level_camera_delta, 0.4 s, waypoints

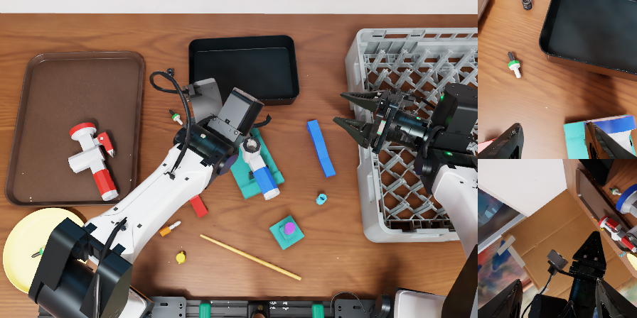R 193 672 339, -86 19 47, -13 81 -58, 48. L -63 746 347, -17 76 63, 96 -2 29, 40. Camera 898, 0 94 34, 100 0 0

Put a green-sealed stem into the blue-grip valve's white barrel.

R500500500500500500501 L449574540499454499499
